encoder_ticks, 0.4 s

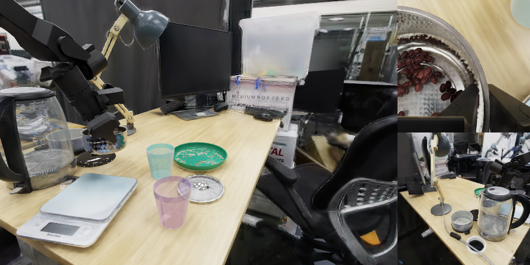R joints 11 112 81 -36 14 38, 449 45 111, 41 -16 -90, -48 -87 -6, 4. Camera 76 -378 316, 86 39 -33, 43 -90 3
2171,3324,2968,1637,2203,2479,4

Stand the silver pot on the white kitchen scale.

2073,3108,2656,1743,2184,2425,0
